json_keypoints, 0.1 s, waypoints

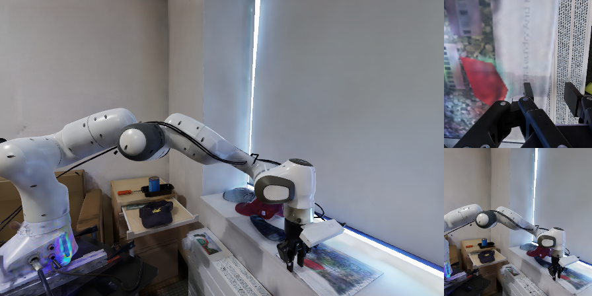R 713 357 24, 2 8 -100, -60 -80 -8, 42. Camera 771 -298 476, -45 88 -12, 89 46 2
{"arm": {"points": [710.6, 346.4, 143.1, 732.1, 381.4, 26.1, 694.6, 331.6, 21.0]}}

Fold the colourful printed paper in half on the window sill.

{"arm": {"points": [710.1, 346.5, 125.5, 736.5, 380.8, 9.4, 698.7, 332.7, 2.9]}}
